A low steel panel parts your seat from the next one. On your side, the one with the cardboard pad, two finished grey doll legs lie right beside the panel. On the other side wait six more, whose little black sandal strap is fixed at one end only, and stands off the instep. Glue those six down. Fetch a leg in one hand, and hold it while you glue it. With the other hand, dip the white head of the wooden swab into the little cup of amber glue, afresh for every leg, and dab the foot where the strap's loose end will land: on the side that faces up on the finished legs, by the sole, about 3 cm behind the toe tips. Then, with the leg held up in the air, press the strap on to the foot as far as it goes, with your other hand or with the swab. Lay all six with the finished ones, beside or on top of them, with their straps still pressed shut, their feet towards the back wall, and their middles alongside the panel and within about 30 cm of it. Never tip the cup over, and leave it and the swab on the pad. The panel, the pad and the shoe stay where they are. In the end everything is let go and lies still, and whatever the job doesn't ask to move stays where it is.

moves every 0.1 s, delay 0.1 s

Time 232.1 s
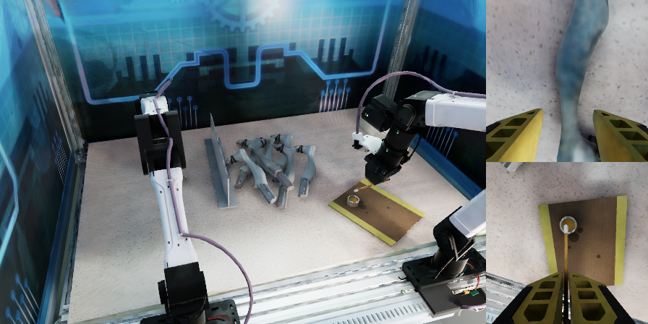C537 R592661440488598517580500559003 L444683487491597523596503527049

L502512509501500500500
L499510507
L496505507502500501500
L496498508504500501500
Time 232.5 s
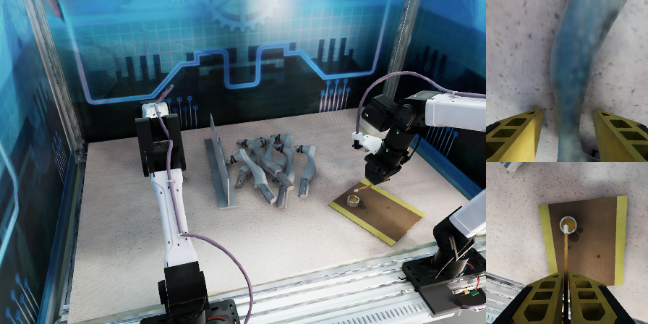C537 R592661440488598517580500559003 L444688486492598519596503527049

L496498509504500501500
L497498509504500501500
L498498509504500501500
L498498509504500501500
L498498509504500501500
L497498509504500501500
L498498507503500501500
L499498504
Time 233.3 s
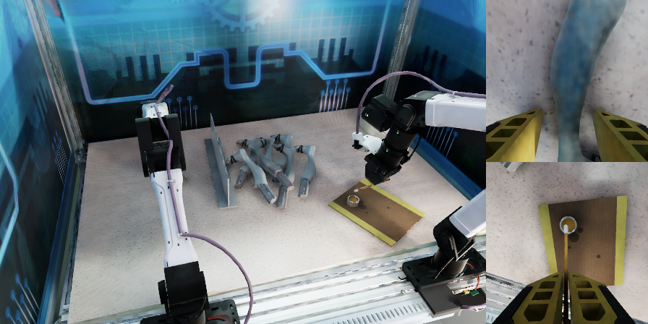C537 R592661440488598517580500559003 L444688488491597522596503527049

L500498502
L499498501
L499498501
L499498501
